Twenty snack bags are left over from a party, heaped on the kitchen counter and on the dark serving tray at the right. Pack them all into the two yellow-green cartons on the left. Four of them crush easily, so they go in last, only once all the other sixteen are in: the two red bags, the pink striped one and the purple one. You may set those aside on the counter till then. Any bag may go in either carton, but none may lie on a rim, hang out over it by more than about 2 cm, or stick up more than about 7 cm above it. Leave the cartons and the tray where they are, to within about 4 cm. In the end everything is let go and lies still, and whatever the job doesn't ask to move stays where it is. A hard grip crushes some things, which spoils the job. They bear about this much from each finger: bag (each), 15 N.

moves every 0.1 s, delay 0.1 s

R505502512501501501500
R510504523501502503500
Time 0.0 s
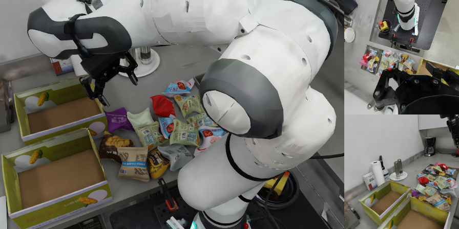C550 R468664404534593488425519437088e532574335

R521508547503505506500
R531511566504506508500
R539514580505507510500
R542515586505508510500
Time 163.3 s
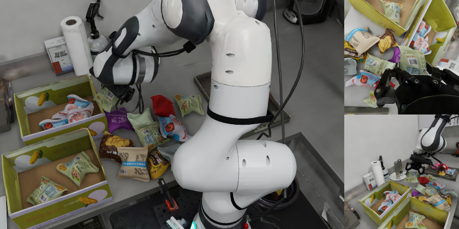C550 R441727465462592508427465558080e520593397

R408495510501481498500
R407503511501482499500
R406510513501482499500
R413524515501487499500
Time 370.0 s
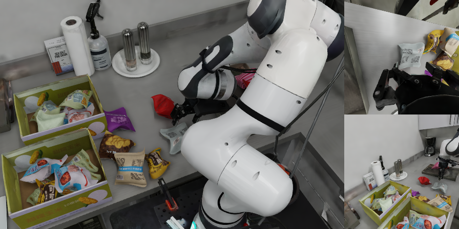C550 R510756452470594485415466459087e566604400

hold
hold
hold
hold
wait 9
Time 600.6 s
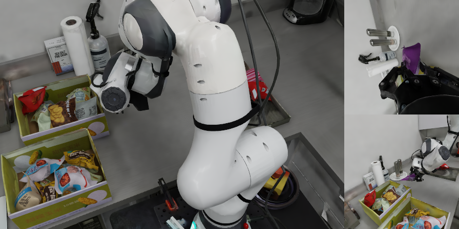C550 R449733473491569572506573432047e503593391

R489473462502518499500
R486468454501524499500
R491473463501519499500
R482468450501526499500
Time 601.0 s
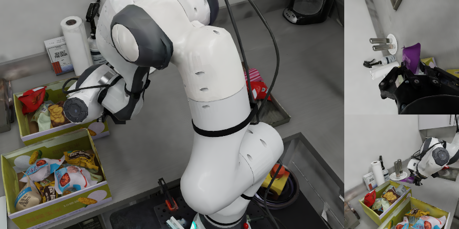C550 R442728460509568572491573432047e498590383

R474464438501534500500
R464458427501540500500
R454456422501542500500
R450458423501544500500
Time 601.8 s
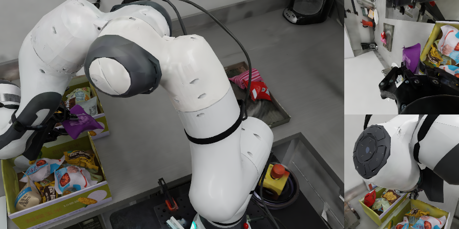C550 R422707414560568543447573458047e482596370

R474570482503510501500
R484578494503507501500
R488568503504505502500
R487555509504503503500
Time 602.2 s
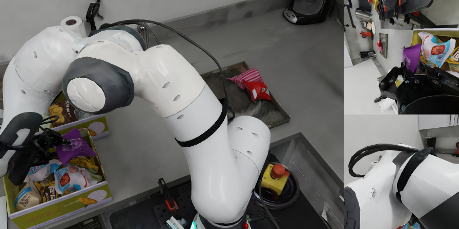C550 R417726404565567536445574462047e470609372

R486532512505501504522
R485515512505500504522
R485503511505500505519
R486498511506500505510
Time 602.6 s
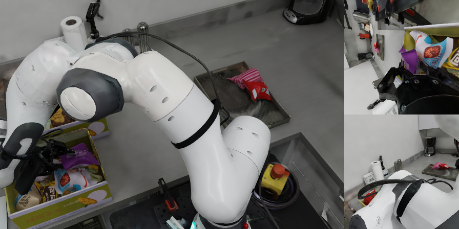C550 R417737404567566534445574463063e466617375

R487498510506500505500
R489499510505500504500
R491500508504499503500
R495501506503499502500
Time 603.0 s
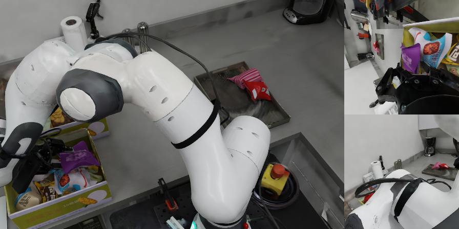C550 R415737406565567535443574465069e465617375

R497501503
hold
hold
hold
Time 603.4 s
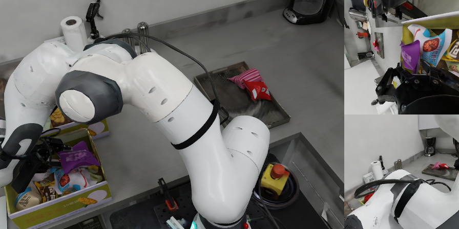C550 R414737407564567537442574466069e465617374

hold
R493493496
R485484491
R471466482
R461450473
R474438476499507502519
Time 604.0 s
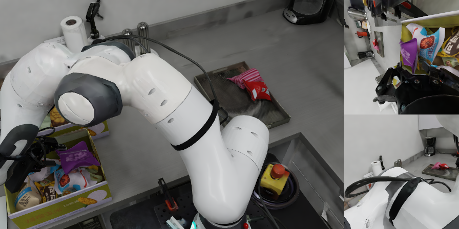C550 R408732405562568539441573467069e465617372

R491433483498512505519
R529452506499518508516
R561471524500521510507
R586491535500522511500
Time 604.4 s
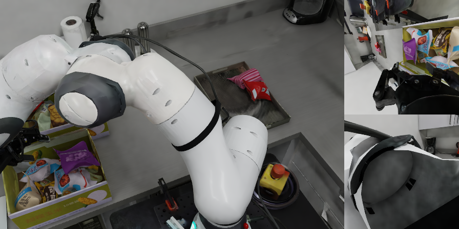C550 R403717403561571535433570475088e467612370

R598505538500522513500
R602509534501522513500
R602509530502522514500e567444498
R600507527502521514500e564449490
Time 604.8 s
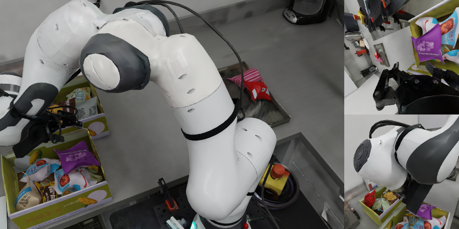C550 R426720419558578523421561493088e482599378

R598506526503521514500
R595505525503521515500
R593506525503521515500
R591506526503521515500
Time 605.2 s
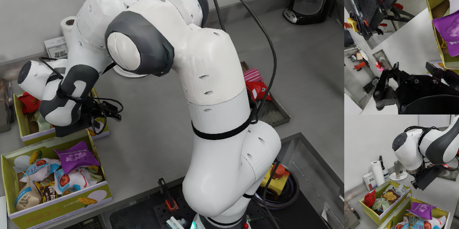C550 R453725432551585515414550513088e497589378

R589507526503521515500
R587507528503521515500
R585508529503521515500
R583508530504520514500
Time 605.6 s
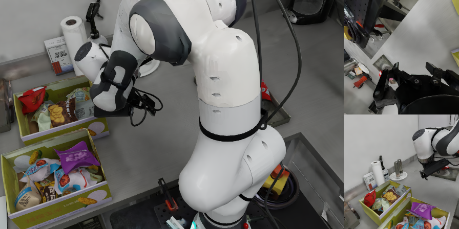C550 R480729444541591507413536534088e510584379

R581509531503519514500
R580509532503518514500
R579510533503518514500
R578512534503518514500
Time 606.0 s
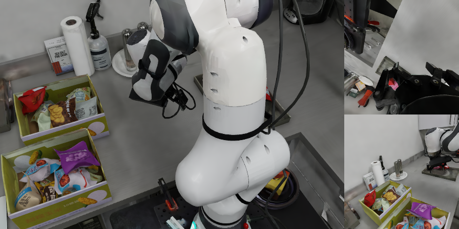C550 R506733456529596504419522555088e519583383

R577515535502518514500
R576518537502518514500
R576520541502518514500
R575521544503518514500
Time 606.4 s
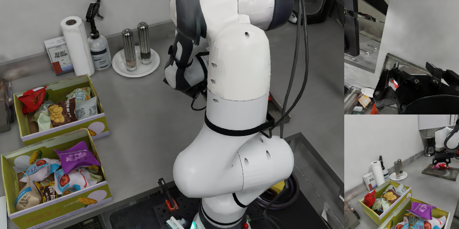C550 R531736467516599504431509572088e529586389

R574522546503517515500
R572522547503517515500
R572522549503517515500
R571522550503518515500
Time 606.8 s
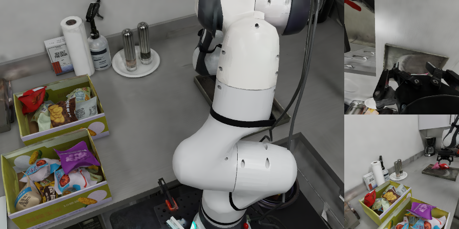C550 R557740479504600506447497585088e541593397

R571523550503518516500
R566522548502517516500
R562520547502515516500
R548517540502512515500
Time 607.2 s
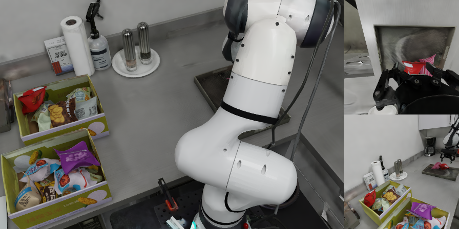C550 R581745492495599511466488593088e556603404

R536514535502510513500
R517509525501505510500e518527510
R503505516501502508500
R494502510500499506500
